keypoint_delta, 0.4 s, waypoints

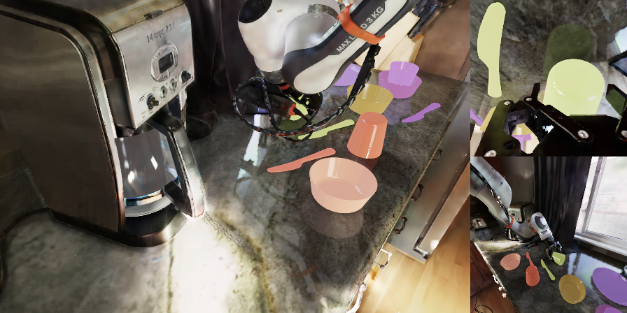R 172 400 750, 40 80 44, -74 0 67, 88. Camera 424, 1 60 80, 100 -1 0

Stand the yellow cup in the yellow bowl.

R549469549415546411420547403
